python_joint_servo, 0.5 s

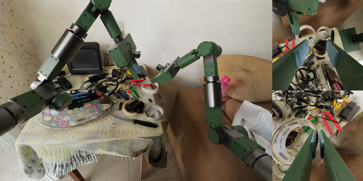R joints 156 -94 -93 -74 35 108 -33, 699 -89 114, 35 56 -75, 86 -52 1, 7. L joints -164 -103 127 -70 -64 111 35, 618 1 208, -8 -44 -90, -98 21 -1, 40. Torso joints 568. Base. Head 0 40. Camera 135 1 509, 77 0 -64, 1 -100 0
right.servo_j([2.716, -1.644, -1.628, -1.293, 0.611, 1.881, -0.574])
right.gripper.move(0.007)
left.servo_j([-2.865, -1.799, 2.208, -1.221, -1.117, 1.940, 0.611])
left.gripper.move(0.040)
torso.move(0.568)
base.move(0.000, 0.000, 0.000)
head.move(0.000, 0.696)

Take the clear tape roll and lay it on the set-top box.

right.servo_j([2.779, -1.619, -1.603, -1.198, 0.722, 1.945, -0.727])
right.gripper.move(0.000)
left.servo_j([-2.886, -1.934, 2.198, -1.003, -1.044, 1.906, 0.815])
base.move(0.000, 0.000, -0.004)
